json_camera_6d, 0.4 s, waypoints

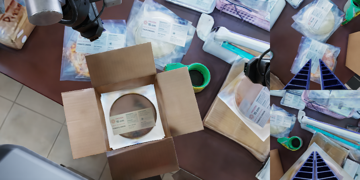R 309 -59 787, 3 -28 96, 100 5 -2, 5. L -90 -176 883, 38 5 92, 32 93 -19, 21. Camera 1004, 0 -20 -98
{"right": {"position": [0.309, -0.059, 0.787], "rotation": [0.043, -0.959, -0.281, 0.998, 0.051, -0.021], "gripper": 0.005}, "left": {"position": [-0.090, -0.176, 0.883], "rotation": [0.865, -0.371, -0.338, 0.323, 0.927, -0.189], "gripper": 0.021}}

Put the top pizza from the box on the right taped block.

{"right": {"position": [0.354, -0.050, 0.869], "rotation": [0.055, -0.957, -0.284, 0.998, 0.063, -0.020], "gripper": 0.000}, "left": {"position": [-0.090, -0.176, 0.883], "rotation": [0.865, -0.371, -0.337, 0.324, 0.927, -0.190], "gripper": 0.020}}
